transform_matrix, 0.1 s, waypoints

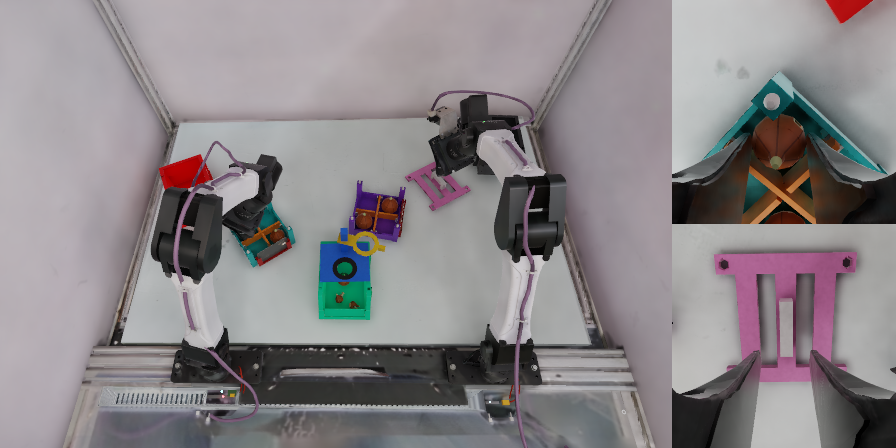R 504 -249 87, 46 26 -85, 50 -86 1, 36. L 350 285 37, 10 56 -82, 98 -22 -3, 39. Camera -174 13 968, 50 3 -87, 1 -100 -3
right matrix: 0.729 0.504 0.462 0.504 0.430 -0.863 0.265 -0.249 0.532 0.005 -0.847 0.087; gripper: 0.036
left matrix: 0.193 0.976 0.102 0.350 0.798 -0.216 0.562 0.285 0.570 -0.027 -0.821 0.037; gripper: 0.039

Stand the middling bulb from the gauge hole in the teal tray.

right matrix: 0.730 0.502 0.464 0.505 0.425 -0.865 0.266 -0.249 0.535 0.004 -0.845 0.088
left matrix: 0.204 0.974 0.097 0.350 0.797 -0.223 0.562 0.285 0.569 -0.037 -0.821 0.037; gripper: 0.052
